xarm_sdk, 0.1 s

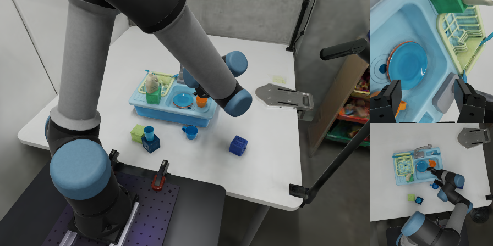R 558 -111 201, 42 57 -70, 42 57 71, 52. Camera -228 -294 792, 68 19 -71, 26 -96 0
arm.set_servo_cartesian([557.6, -111.3, 200.8, 134.8, 0.2, 143.5])
arm.set_gripper_position(518)

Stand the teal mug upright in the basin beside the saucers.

arm.set_servo_cartesian([554.5, -111.8, 196.8, 136.2, 0.4, 144.0])
arm.set_gripper_position(516)
